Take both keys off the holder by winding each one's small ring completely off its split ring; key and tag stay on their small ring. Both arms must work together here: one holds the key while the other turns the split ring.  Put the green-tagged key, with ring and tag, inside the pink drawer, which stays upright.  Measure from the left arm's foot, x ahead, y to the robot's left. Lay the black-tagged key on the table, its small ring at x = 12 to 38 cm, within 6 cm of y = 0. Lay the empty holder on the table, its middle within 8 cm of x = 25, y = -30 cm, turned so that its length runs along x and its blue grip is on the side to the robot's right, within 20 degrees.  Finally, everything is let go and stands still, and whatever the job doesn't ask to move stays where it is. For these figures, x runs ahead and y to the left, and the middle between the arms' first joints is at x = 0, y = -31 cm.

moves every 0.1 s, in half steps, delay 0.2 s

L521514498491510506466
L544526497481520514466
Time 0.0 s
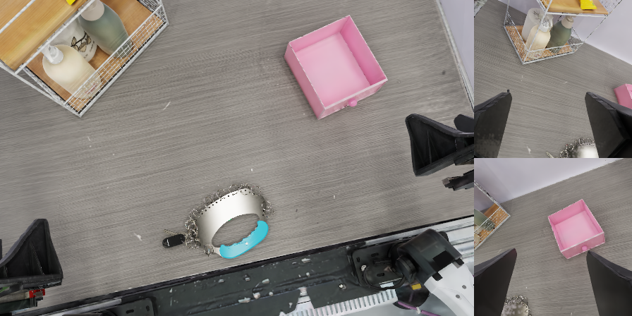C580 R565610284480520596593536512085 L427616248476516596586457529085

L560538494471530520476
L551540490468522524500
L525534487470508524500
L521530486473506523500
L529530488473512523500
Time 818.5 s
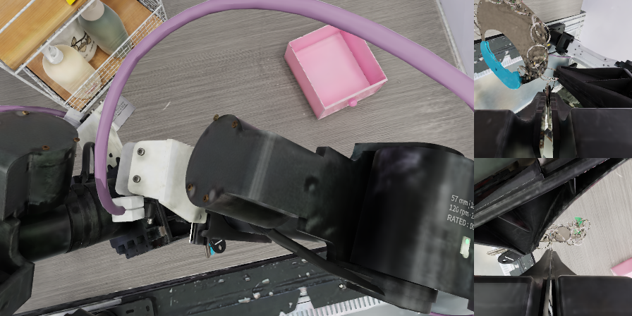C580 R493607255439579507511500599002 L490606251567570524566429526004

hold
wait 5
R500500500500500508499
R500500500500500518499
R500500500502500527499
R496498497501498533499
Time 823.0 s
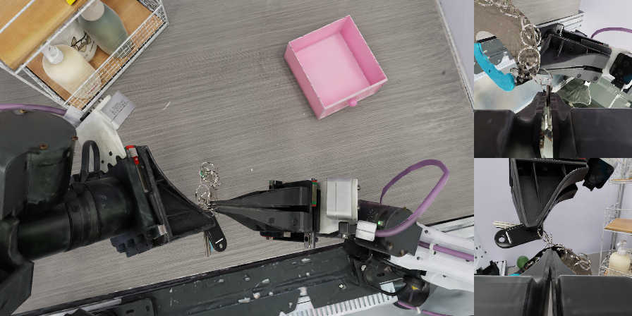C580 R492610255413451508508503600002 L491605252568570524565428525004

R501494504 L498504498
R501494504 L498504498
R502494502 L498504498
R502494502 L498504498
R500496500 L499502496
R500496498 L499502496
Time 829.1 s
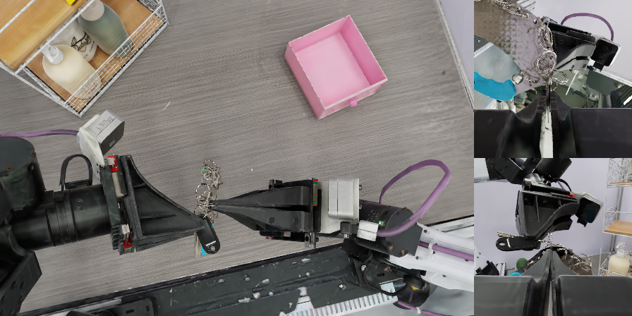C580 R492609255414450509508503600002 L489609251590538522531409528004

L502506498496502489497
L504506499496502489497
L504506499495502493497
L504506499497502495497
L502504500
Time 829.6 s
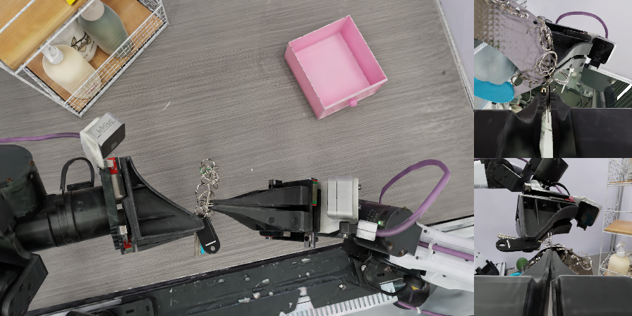C580 R492609255414450509508503600002 L489609251592532523525407528004

L502504500
L502504500
L502504500
L502504500
L500504502
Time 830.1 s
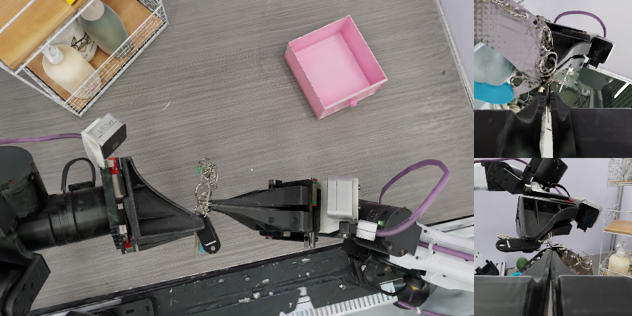C580 R492609255414450509508503600002 L489609251593530523523407528004

hold
hold
hold
hold
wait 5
L500504500
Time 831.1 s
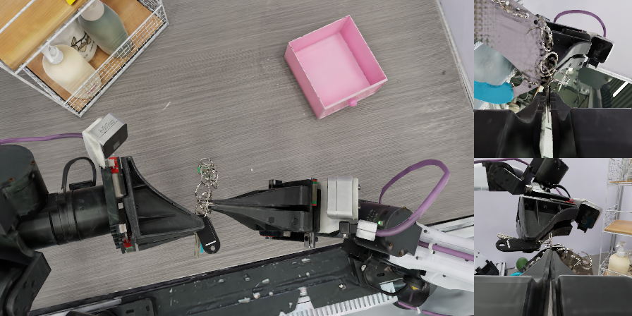C580 R492609255414450509508503600002 L489610251593529522523407529004

L502506500
L502508500
L502510500
L502510498
R502496498 L502508498
R502496498 L502506498
R502496500 L502504498
R502494500 L500504498
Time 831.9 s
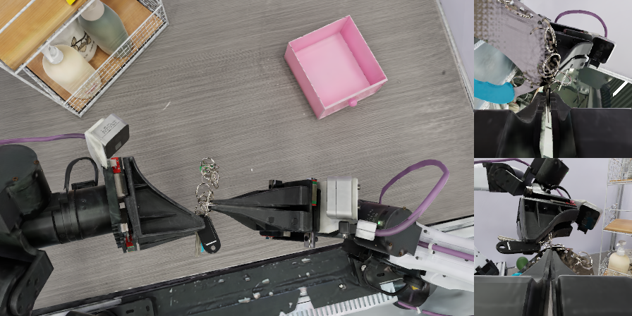C580 R492610255414451509508504600002 L489611251593529521522407529004

R502494498 L500504498
R500494498 L500504498
R500494498
R502494500
R502494500
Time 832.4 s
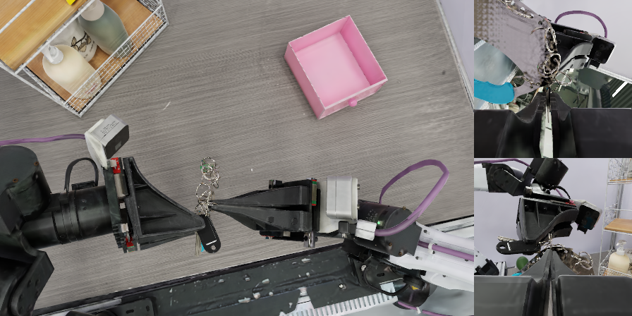C580 R492610255413451509508504600002 L489611251593529522522407529004

R502494500
R500494498
R500494498
R500494498
R502496500
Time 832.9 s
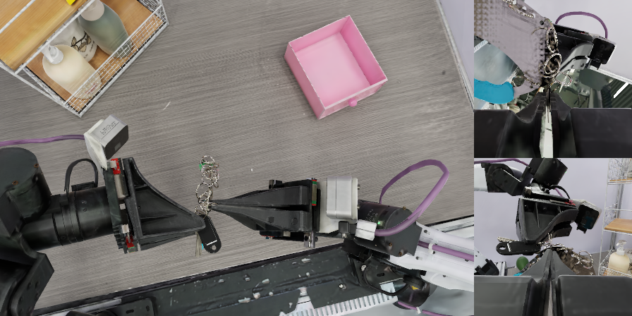C580 R492610255413451509508504600002 L489611251593529523523407528004

R502496500
hold
R500496498
hold
hold
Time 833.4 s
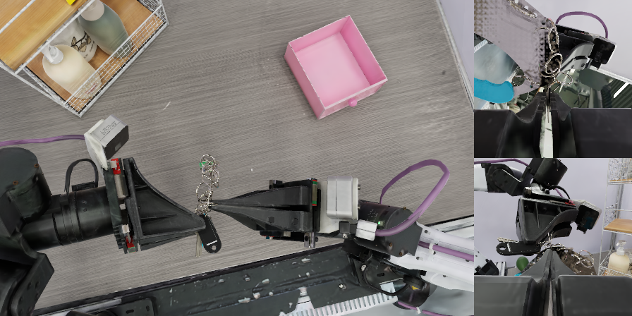C580 R492610255413451509508504600002 L489611251593529522523407528004

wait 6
R502496502
L502502500
L504502501
L504502501
L506502501
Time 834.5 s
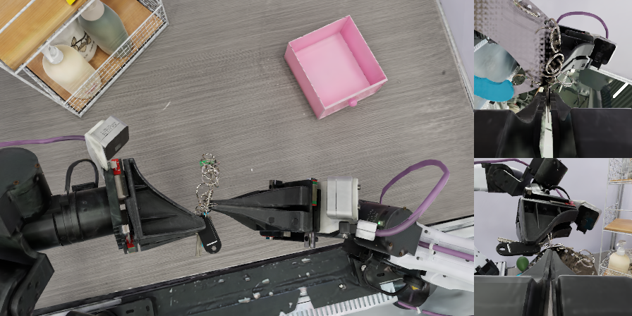C580 R492610255413451509508504600002 L489611251593530522523407529004

L506502501
L508502502
L506502501
L506500501
L504500501
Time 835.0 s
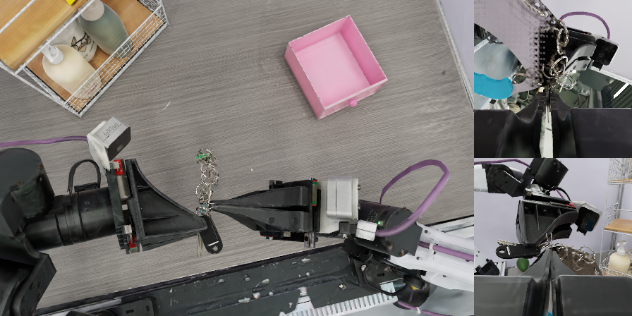C580 R492610255413451509508504600002 L489612251593530522523407529004

L504498501
L504498501
L504498501
hold
hold
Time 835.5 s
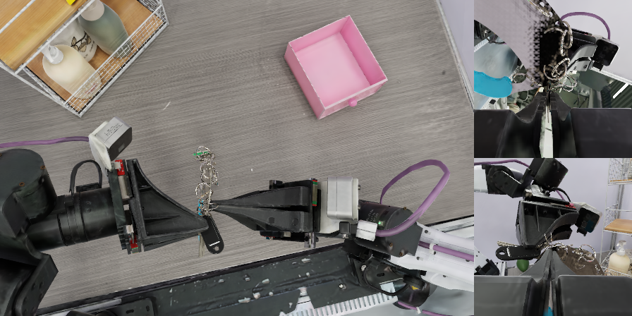C580 R492610255413451509508504600002 L490612251593530522523407529004

hold
hold
hold
hold
hold
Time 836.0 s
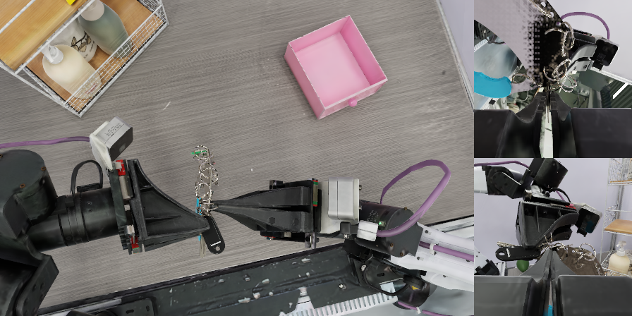C580 R492610255414450508508503600002 L490612251593530522523407529004

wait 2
R498502502487492501499 L498500502
R498502502475484503499 L496498501
R498502502463478502499 L496498501
R498502502456472503499 L494496501
R496502501454470505499 L494496501
R494502501452468504499 L494496501
R494500501452468506499 L494496501
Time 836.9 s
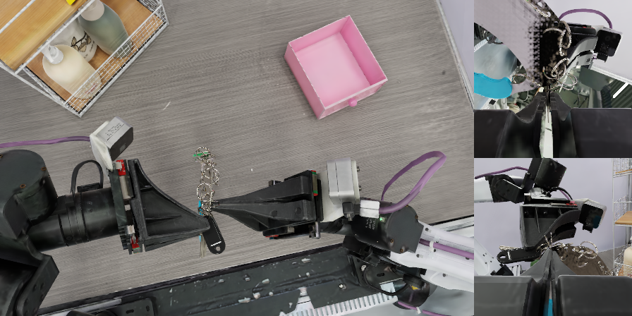C580 R493610255413451509500519598002 L490612251593530522523407529004

R494498501452468506499 L494494501
R494498499452468506499 L493494503
R496496499453468509499 L496492501
R498494498453468510499 L498490502
R501492496454468513499 L500488500
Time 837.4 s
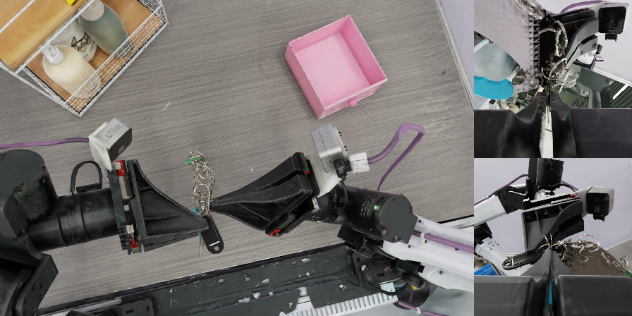C580 R492611256413452509486543589002 L489612251593531522523408530004

R503488495467476511499 L502486500
R507486487481482512499 L502484502
R506488483494486511499 L501484504
R505490485500488510499 L501490504
R505492485502490509499 L501494504
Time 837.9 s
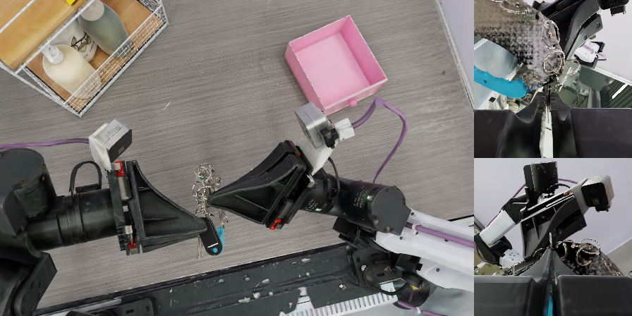C580 R491611258412454512476565572002 L489612250593531521524408531004

R503494484503492507499 L501496504
R504494482505492507499 L501496504
R507490485507494508499 L499498504
R511484486508496510499
R513482488508496512499
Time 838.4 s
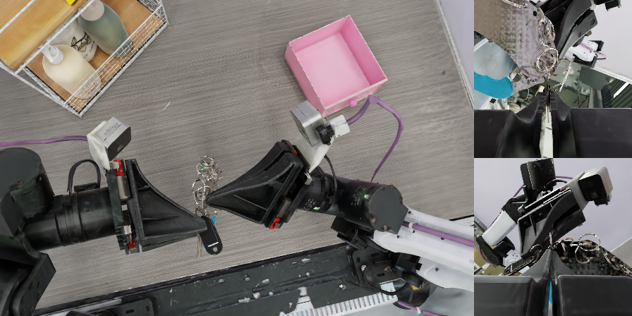C580 R491612258412454512475567570002 L489611251593530522523407529004

R512480490508498512499
R512480492508500512499
R512478492508500512499
R511478494508500512499
R513478497508502512499
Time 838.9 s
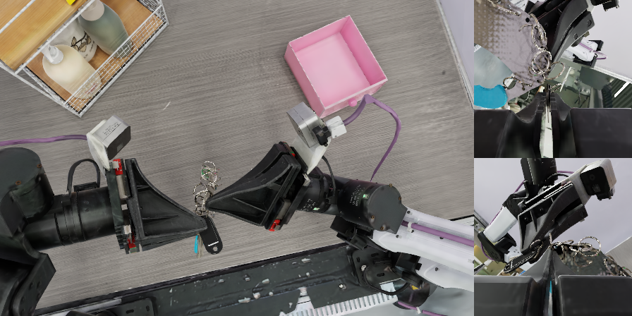C580 R490613257411455509473567569002 L489611251593530522523407528004

R511478494508502512499
R511478494508500512499
R511478494508502512499
R513478497505502513499
R512478492505500513499
R513478497505502513499
R513478497505502513499
R513478497507502514499
R513478497505502513499
R513476497507502514499
R511476494507500514499
R511474494507500514499
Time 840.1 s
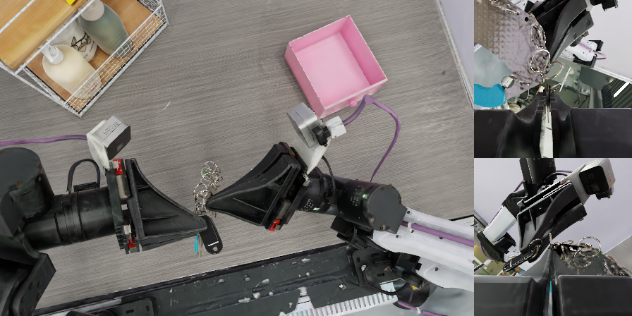C580 R490613257411456509474567569002 L489611251593530522523407528004

R511474494507500514499
R511474496513502505499 L490500498497500504497
R512474501519506496499 L480502496499500506497
R512476502525508487499 L467500493498502508497
R505486503525508477499 L457502491500504510497
R492514509520508461499 L447514489498506520497
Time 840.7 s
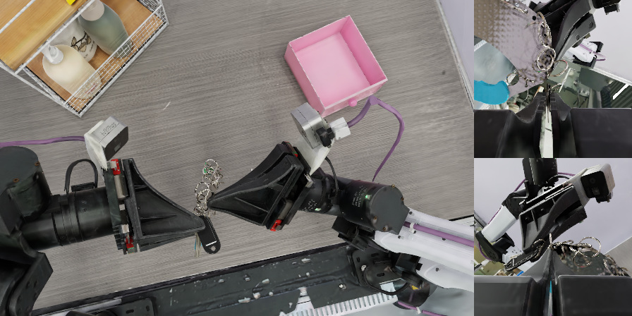C580 R492611257412453510474563573002 L488611251592531522524408530004

R474542517513508448499 L440526483497510526497
R468558524508508442499 L432542475494514529497
R470564524506508442499 L425558470493516531497
R473566521501506447499 L438558466492514527497
R478562518499504449499 L440562467495516525497
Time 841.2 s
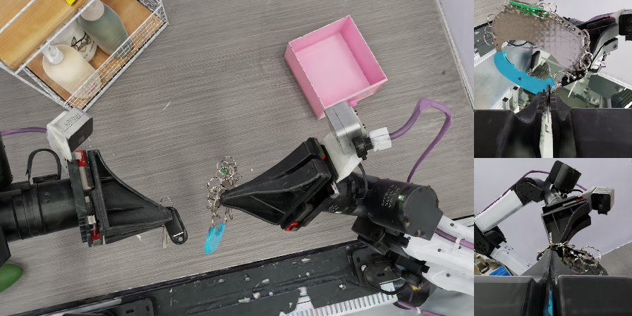C580 R495603258411455508483548586002 L477613254588542523534411531004

R480558516500504451499 L439562469497516526497
R485550515500504453499 L434560476499514526497
R489546512504502452499 L429566479498512528497
R492548511506498450499 L431566479498514528497
R494548511506496450499 L435564478497514526497
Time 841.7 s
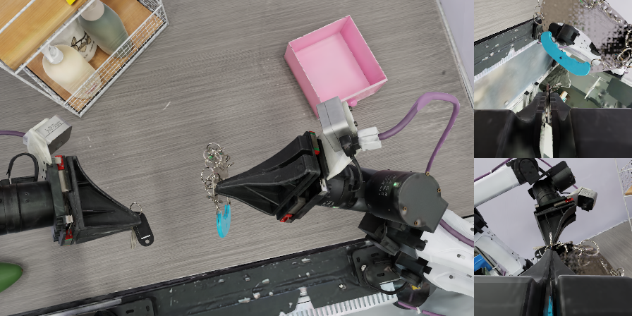C580 R494606261406468511496543590002 L464624253581555518548419533004

R496552511509494447499 L433570480494514527497
R500554508510494445499 L433574480493514531497
R501552504506494450499 L448562477493514525497
R507554504509492449499 L448564475490514529497
R511558504512492445499 L446570476489514532497
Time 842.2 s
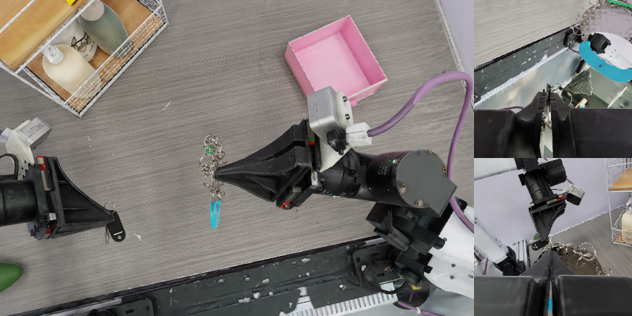C580 R493607265403480511503532595002 L452634253573566517560426530004

R514556509514492442499 L437578481488512538497
R514558509515492440499 L430584483487512542497
R517566508513492437499 L430584485487512544497
R519578508512492435499 L430584485487512544497
R523582507512492433499 L432582486487512544497
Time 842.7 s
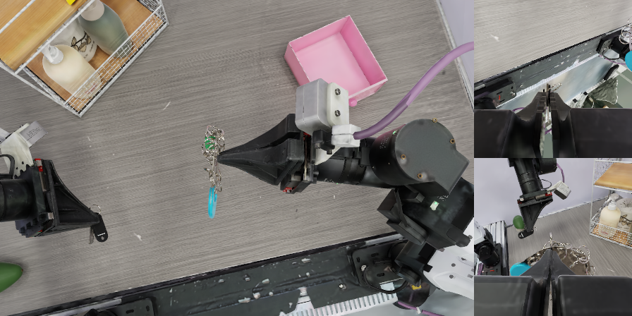C580 R494606270401494510509514599002 L442644253559580512575440529004

R525578505512492435499 L433580486487512544497
R528574504512492435499 L440576485486512546497
R530572502513492437499 L446574485488512547497
R534572503516494436499 L457570483488512547497
R536572502516494436499 L466564485486512546497
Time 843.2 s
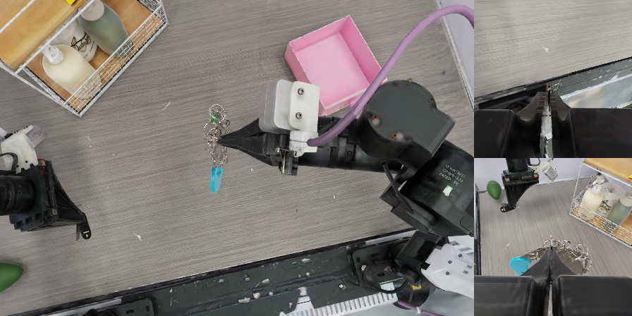C580 R494610276402517512511491599002 L430658253535593507589465527004

R538570502518494434499 L475558484488508538497
R537570500518494434499 L479554485489504530497
R536570493518492434499 L483554484491502523497
R539570492518492434499 L487552483492502519497
R540568492520492435499 L491550484490502516497
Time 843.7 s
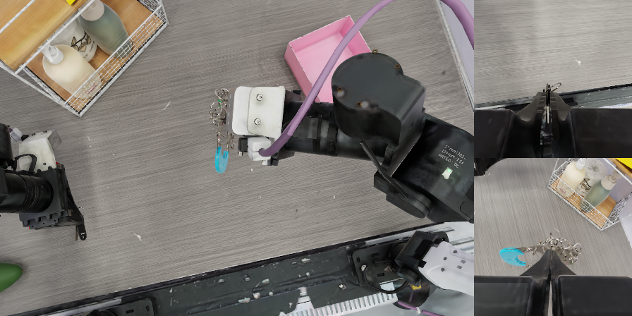C580 R495615284409537521508468594002 L425668253515599502596485523004

R540564492520492435499 L493548484491502514497
R542562493520492435499 L493544484491502514497
R542560495520494435499 L495542483491502514497
R544560495522494435499 L495536483491502514497
R546558493522494435499 L498532481491502514497
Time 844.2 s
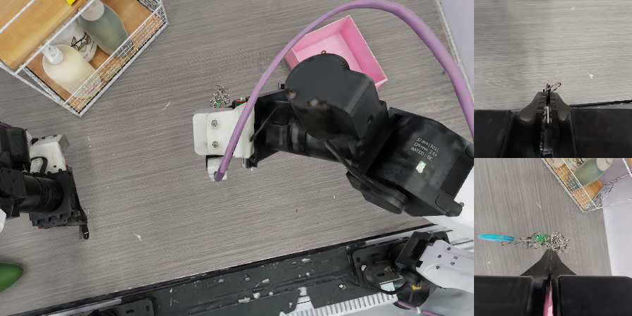C580 R495621289421553530498448586002 L424675253508600502597492522004

R546556493522494435499 L498528481489502512497
R546550493524494436499 L498526479490500508497
R544548493515486438499 L498524479491500506497
R545548491507478438499 L499522475489500506497
R544548493501472439499 L499520475489500506497
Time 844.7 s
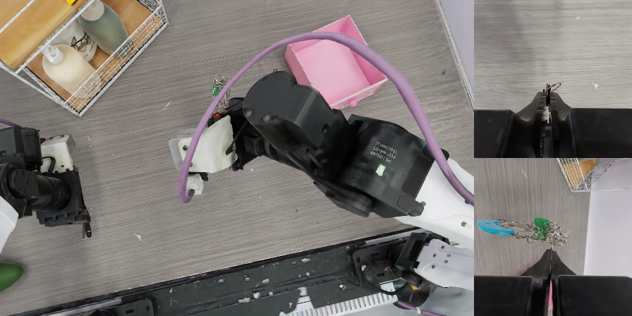C580 R496627293435564542482434573002 L423679254503600502598497521004

R547548490496468440499 L499520475489500504497
R550552488492468439499 L501520476489502504497
R550554484490466439499 L501520474489502504497
R549552480488466440499 L501518474489502504497
R549550471487468444499 L501516474489502504497
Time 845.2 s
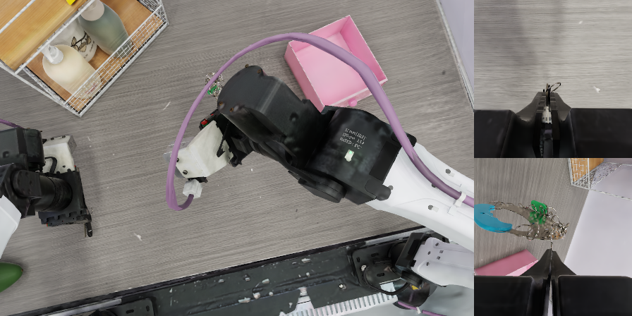C580 R495631297444571542461432563002 L423680254502600502598497522004

R550546468484472448499 L501514474489502504497
R550544466484474450499 L501514476489502504497
R550542468484476452499 L501514474489502504497
R552544468484476452499 L501514474489502504497
R552540466483482455499 L501510476489502504497
